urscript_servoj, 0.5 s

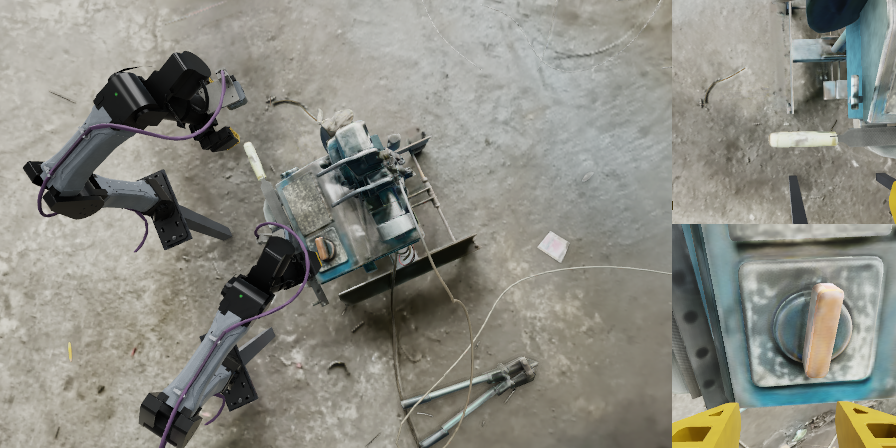R joints 35 80 65 -46 16 -58, 306 -75 896, 55 4 -83, 83 -4 55, 39. L joints 13 78 99 -83 6 11, 279 275 1031, 47 -1 -88, -1 -100 1, 93. Camera 356 -130 1962, 5 11 -99, 91 -41 0
servoj([0.6049, 1.3974, 1.1393, -0.7977, 0.2833, -1.0145]) # right
rq_move(147) # right
servoj([0.2186, 1.3576, 1.7205, -1.4516, 0.1108, 0.1990]) # left
rq_move(0) # left

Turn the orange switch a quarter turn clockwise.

servoj([0.6399, 1.5114, 1.2725, -0.8500, 0.3405, -0.8865]) # right
rq_move(145) # right
